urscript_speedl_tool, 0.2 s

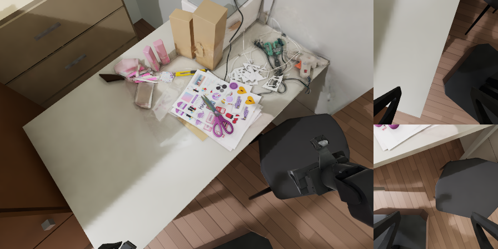R 297 596 94, -16 90 40, 93 0 37, 99. L -189 583 -134, 20 91 36, 87 1 -49, 99. Base. Camera 722, -8 92 37, 100 9 0

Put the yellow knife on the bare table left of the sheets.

speedl(in_tool([0.000, 0.000, 0.000, 0.00, 0.00, 0.00]), a=5) # right
rq_move(3) # right
speedl(in_tool([0.000, 0.000, 0.000, 0.00, 0.00, 0.00]), a=5) # left
rq_move(3) # left
set_base([0.045, -0.022, 0.07])
